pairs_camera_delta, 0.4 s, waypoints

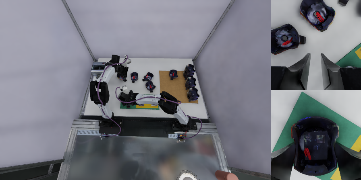R -69 94 1013, -24 -12 96, 89 -43 17, 76. L -92 -137 1013, 51 1 86, 73 52 -44, 20. Camera 966, -3 -47 -88

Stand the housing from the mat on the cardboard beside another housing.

R: position x=+4 y=-32 z=-57 rotation rx=-0.3 ry=+0.7 rz=-0.2 grip=-12 | L: grip=-1
